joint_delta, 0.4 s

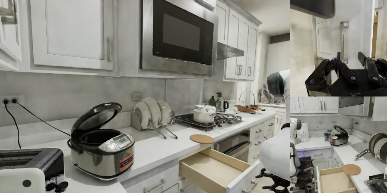R joints -67 32 -18 -132 76 114 -64, 206 -409 -116, 78 20 -59, 61 -1 79, 50. Camera -2 572 431, 80 -60 -8, -60 -80 1

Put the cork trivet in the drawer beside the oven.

R481356497424548424501499
